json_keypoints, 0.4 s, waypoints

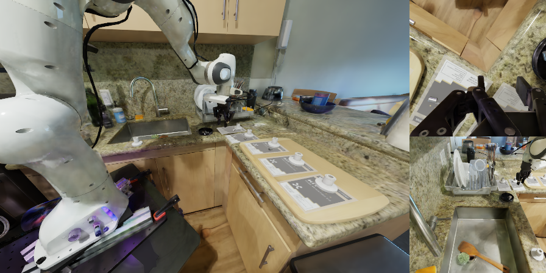R 616 -62 262, -1 3 -100, 6 100 3, 44. Camera 41 -440 534, 66 60 -46, 66 -75 -2
{"arm": {"points": [616.3, -64.9, 381.5, 613.7, -93.7, 260.7, 617.6, -29.9, 262.3]}}

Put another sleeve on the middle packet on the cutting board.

{"arm": {"points": [611.6, 62.2, 366.8, 621.3, 30.9, 246.9, 602.9, 92.6, 246.6]}}
